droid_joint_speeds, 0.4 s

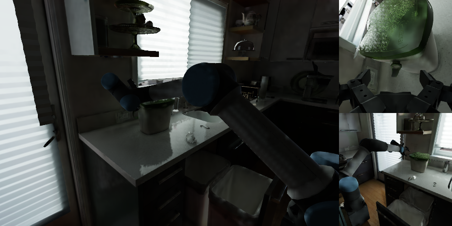R joints -166 -36 51 -136 -140 100, 876 170 223, 51 -66 -56, -79 -9 -61, 85. Camera -34 624 479, 75 -59 -30, -62 -79 3

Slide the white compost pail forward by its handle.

[0.04, 0.08, -0.06, -0.07, -0.04, 0.09, 0.00]
